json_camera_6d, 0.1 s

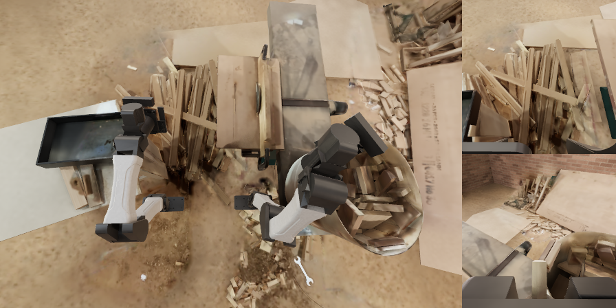R 310 -35 541, 76 -41 51, 54 83 -14, 14. L -316 -129 768, -7 -57 82, 100 0 8, 73. Camera 972, 9 -21 -97
{"right": {"position": [0.310, -0.035, 0.541], "rotation": [0.363, -0.381, -0.850, 0.540, 0.830, -0.141], "gripper": 0.014}, "left": {"position": [-0.316, -0.129, 0.768], "rotation": [0.045, -0.819, -0.572, 0.997, -0.002, 0.082], "gripper": 0.073}}

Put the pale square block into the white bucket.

{"right": {"position": [0.328, -0.032, 0.542], "rotation": [0.373, -0.384, -0.845, 0.543, 0.829, -0.137], "gripper": 0.000}, "left": {"position": [-0.316, -0.129, 0.768], "rotation": [0.045, -0.820, -0.571, 0.997, -0.002, 0.082], "gripper": 0.073}}
